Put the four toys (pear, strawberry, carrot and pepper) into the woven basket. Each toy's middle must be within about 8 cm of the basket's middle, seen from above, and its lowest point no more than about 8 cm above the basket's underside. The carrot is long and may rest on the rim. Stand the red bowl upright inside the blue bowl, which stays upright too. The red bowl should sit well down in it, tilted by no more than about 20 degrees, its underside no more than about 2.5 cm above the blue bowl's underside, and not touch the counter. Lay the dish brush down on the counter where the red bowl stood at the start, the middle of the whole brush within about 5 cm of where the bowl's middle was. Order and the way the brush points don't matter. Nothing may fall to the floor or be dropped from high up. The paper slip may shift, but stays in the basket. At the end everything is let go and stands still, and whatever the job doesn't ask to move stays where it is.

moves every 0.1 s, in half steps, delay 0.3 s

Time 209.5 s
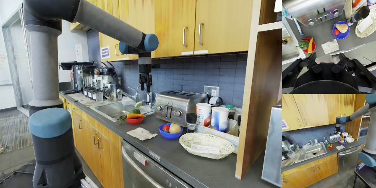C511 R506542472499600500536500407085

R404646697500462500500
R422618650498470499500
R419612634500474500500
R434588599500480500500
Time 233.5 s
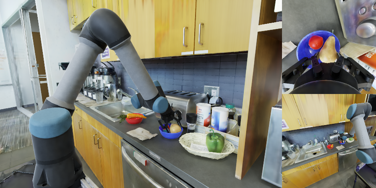C511 R548595452542590490590460516060

R499504497
R499504497
R499504497
R499504497
R499494497
R499482497
R499470497
R499458497
R497452497
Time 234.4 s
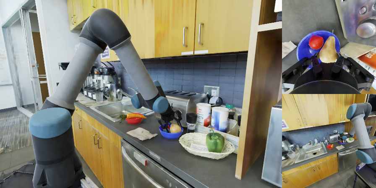C511 R548596452541591490590461516060

R495448496
R492448493
R490448492
R487450489
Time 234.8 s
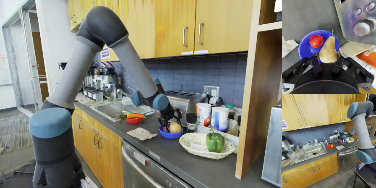C511 R548592451540591490591461516060

R483452487
R481452487
R480454484
R480454484
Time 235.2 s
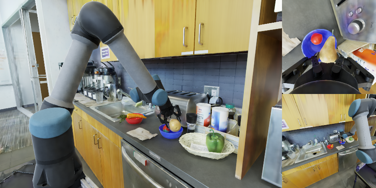C511 R547587450541591490591461516060

R478454484
R478454484
R478454484
R478454484
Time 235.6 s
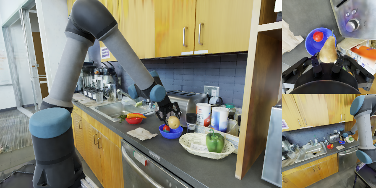C511 R544581449541591490591461516060

R478456484
R478456484
R478456484
R478456484
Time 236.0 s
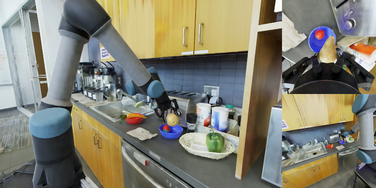C511 R542577447541591490591461516060

R478456484
R478456484
R476456483
R483464487
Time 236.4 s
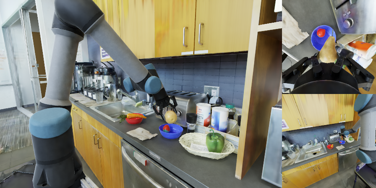C511 R539572445541591490591461516060

R488474491
R493484495
R494490498
R496494499
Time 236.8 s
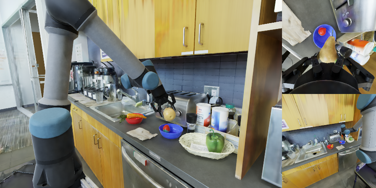C511 R537567443541591490591461516060

R498496499
hold
hold
hold
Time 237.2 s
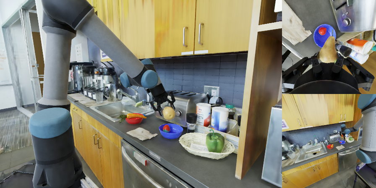C511 R536566443541591490591461516060

hold
R503502499
R509504493499494504490
R516510485495488509490
R527516472490480516490
R538522461485470522490
R548528450483462528490
R554530439484454532490
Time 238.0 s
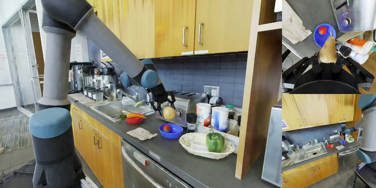C511 R537566442540591490591462518060

R560534430485448535490
R560534422488444538490
R561534416492440540490
R560532411496440541490
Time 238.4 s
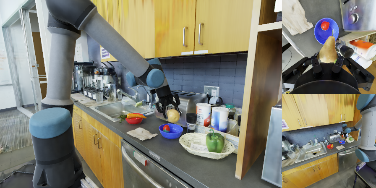C511 R542568436532594489590473533060

R556530410499440538490
R554528411502442535490
R548524415505444532490
R542522421509450529490
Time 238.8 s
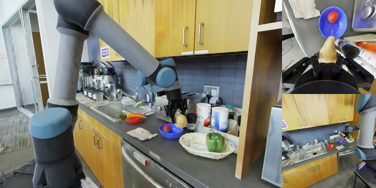C511 R549572427519598491583489555060

R536518432508456524490
R527514444508464520490
R520510458508474514490
R514508473505482508490
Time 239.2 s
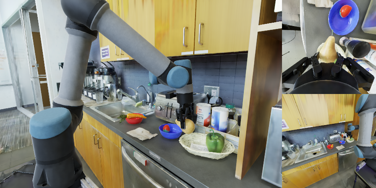C511 R554575417507600496569498573060

R508506484504490506490
R505506491501494503490
R503504497
R503504499
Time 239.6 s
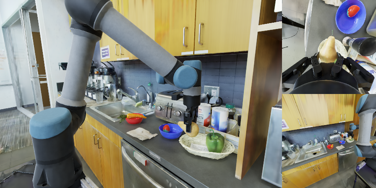C511 R557576411501600499559500581060

R503504499
R503504499
hold
hold
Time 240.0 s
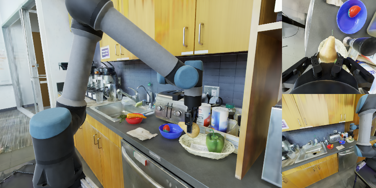C511 R557576410500600500558500582060

hold
hold
hold
hold
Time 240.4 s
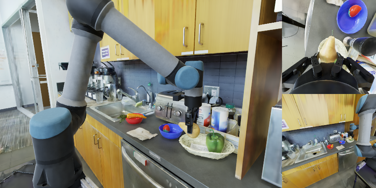C511 R558576410500600500557500582060

R506508502500498500490
R511516504500492500490
R517526506500488500490
R521530508500486500490
R524534511500484500490
R524536511500482500490
R524538511500482500490
R524538511500480500490
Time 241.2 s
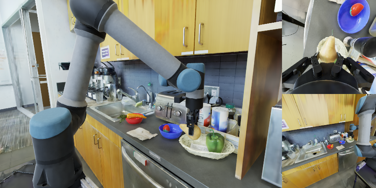C511 R559579410500600500554500584060

R524538511500482500490
R521540512501484498490
R517540511501488498490
R514542509501492498490
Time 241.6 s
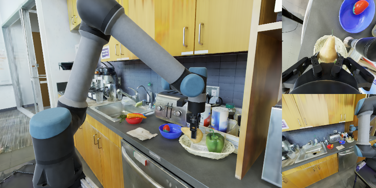C511 R562584411499600500548501588060

R508540507
R504536506
R502532505
R500528506
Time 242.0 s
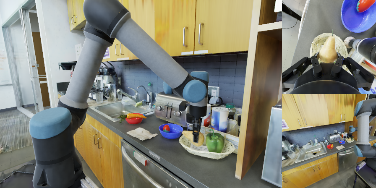C511 R564588412500600500544501590060

R498520506500498500515
R498514506500498500515
R496508505500500500515
R497506503500500500515
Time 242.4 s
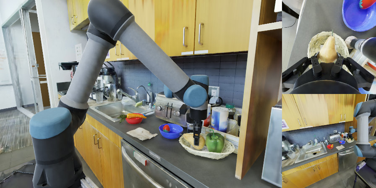C511 R565592412500600500543500590060

R497504503500500500515
R497504503
R497502503
hold
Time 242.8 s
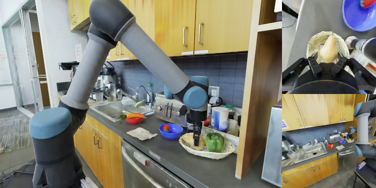C511 R565593412500600500543500590075

hold
hold
hold
hold
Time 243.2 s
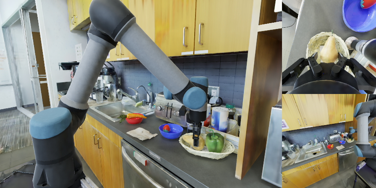C511 R564594413500600500543500590075

R503488499
R503476499
R503466499
R503454499
R503450499
R504446499
R504444499
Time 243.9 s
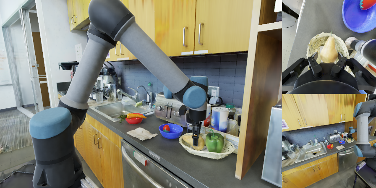C511 R564592413499600500543501590075

R504444499
R504444499
R504444499
R504444499
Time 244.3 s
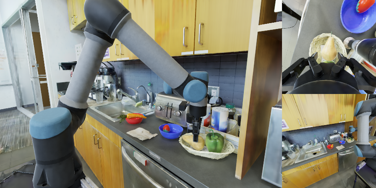C511 R564587413499600500543501590075

R504444499
R504442499
R503442499
R503442499
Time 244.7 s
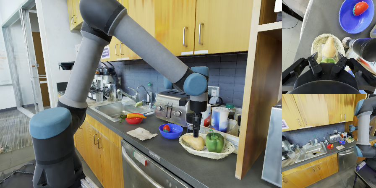C511 R564582413499600500543501590075

R503444499
R503444499
R504444499
R504444499
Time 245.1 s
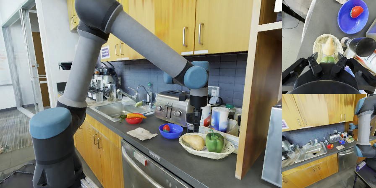C511 R564576413499600500543501590075

R504442499
R503442499
R503442499
R503442499
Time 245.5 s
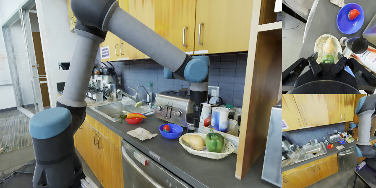C511 R564571413499600500543501590075

R503444499
R503454499
R503466499
R503476499
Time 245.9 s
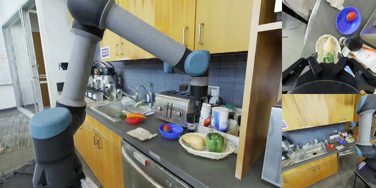C511 R564565413499600500543501590075

R503482499
R503486499
R503490499
R503492499
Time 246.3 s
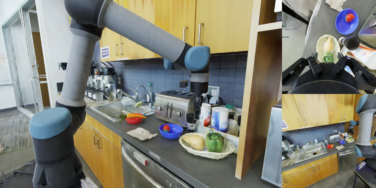C511 R564561413499600500543501590075

hold
hold
hold
hold
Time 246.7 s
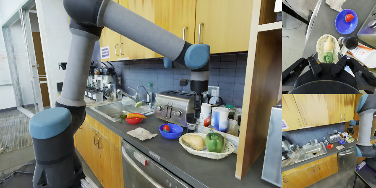C511 R564560413500600500543500590075

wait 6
R497504508502502501500
R490506526504508501500
R480508554509516505500
R465510589512528507500
R450512620516538510500
R434514646519546513500
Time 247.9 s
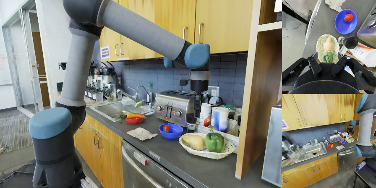C511 R564560413500600500544500590075

R419514664519552518500
R407514673520556522500
R401512672519556524500
R400512663518554526500
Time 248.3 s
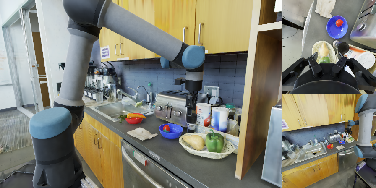C511 R560560426498600506556496583075

R404510646514550524500
R415508622511542523500
R433508590508532520500
R453506559503520514500
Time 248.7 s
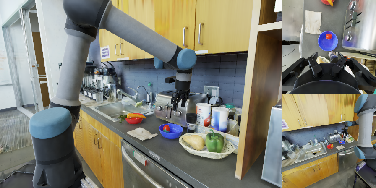C511 R549561446492598516574495567075

R469506533503512510500
R480506518501506504500
R488506510
R492504505
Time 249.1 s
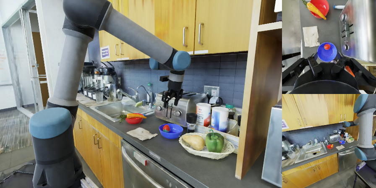C511 R541561458487597521583499555075

R494504504
R497502503
R497502503
hold
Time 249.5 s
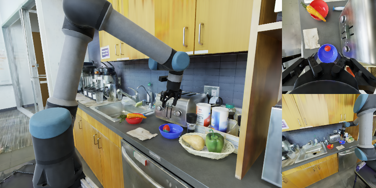C511 R540562459487597522584500554075

hold
hold
hold
hold
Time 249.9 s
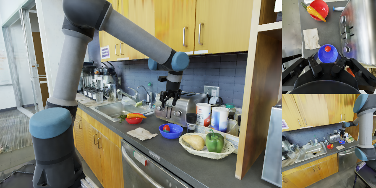C511 R539562460486597522584500554075

R501512498
R500524500499498497500
R500534500498498495495
R500542500498496495495
R497544501496496492493
R497546501496496492490
R497548501496496492494
